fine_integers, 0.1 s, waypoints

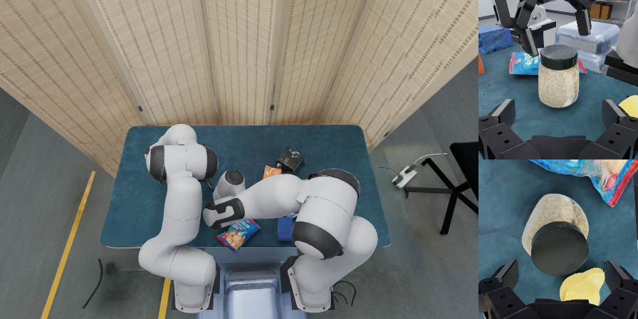R 251 158 115, -5 30 -95, -93 32 15, 85. L 345 227 89, -74 -58 -35, -61 79 0, 85. Camera -122 25 1242, 49 2 -87, 0 -100 -2
25080,15802,11512,-17053,24476,4136,8491,34475,22749,8863,6372,-18444,4370,8492

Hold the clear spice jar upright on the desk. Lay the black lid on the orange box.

25164,15237,11834,-15408,26349,2463,8479,33072,21352,8263,6385,-18467,4380,8500
